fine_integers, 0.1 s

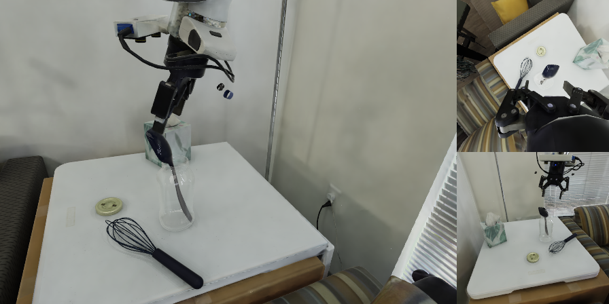R 700 26 270, -7 33 -94, 93 36 6, 88. Camera 310 -354 477, 77 46 -44, 54 -84 6
69993,2606,27026,-16084,-23831,-3409,8800

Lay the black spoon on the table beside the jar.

71705,3009,26917,-16628,-23002,-3685,8800
